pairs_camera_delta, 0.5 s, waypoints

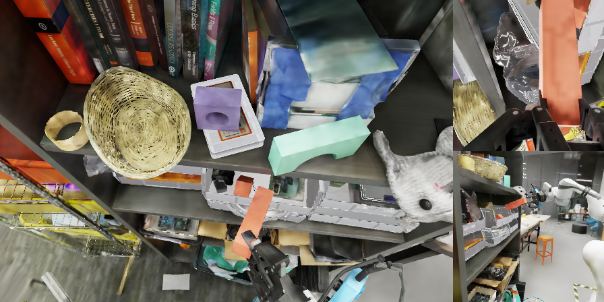R 39 170 543, -49 -60 64, -9 76 64, 31. Camera 858, 0 -46 -89

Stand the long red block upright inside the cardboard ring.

position x=-137 y=-69 z=-109 rotation rx=-17.9 ry=-10.9 rz=+31.3 grip=-31
